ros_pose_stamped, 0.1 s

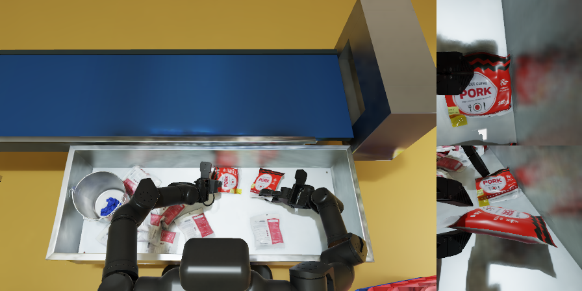R 433 -228 74, 24 62 -74, -27 -69 -67, 42. L 506 -1 43, 38 -23 -90, -17 -97 18, 0. Camera 24 -20 1510, 43 1 -90, 0 -100 -1
right_pose: {position: {x: 0.4326, y: -0.2279, z: 0.0738}, orientation: {x: -0.917, y: 0.174, z: -0.065, w: 0.353}}
right_gripper: {position: 0.0419}
left_pose: {position: {x: 0.5056, y: -0.0008, z: 0.0433}, orientation: {x: 0.971, y: -0.067, z: 0.201, w: 0.107}}
left_gripper: {position: 0.0000}

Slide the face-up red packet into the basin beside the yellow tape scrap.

right_pose: {position: {x: 0.4307, y: -0.2390, z: 0.0568}, orientation: {x: -0.917, y: 0.174, z: -0.065, w: 0.352}}
right_gripper: {position: 0.0747}
left_pose: {position: {x: 0.5084, y: -0.0032, z: 0.0751}, orientation: {x: 0.971, y: -0.066, z: 0.204, w: 0.110}}
